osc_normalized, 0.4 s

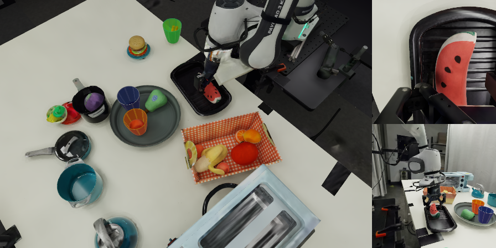R 422 -10 47, 12 2 -99, 97 -19 11, 70. Camera 849 324 811, -31 -34 -89, -73 68 0

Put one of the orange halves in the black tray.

[-0.003, 0.000, -0.003, 0.000, 0.000, 0.000, -0.57]
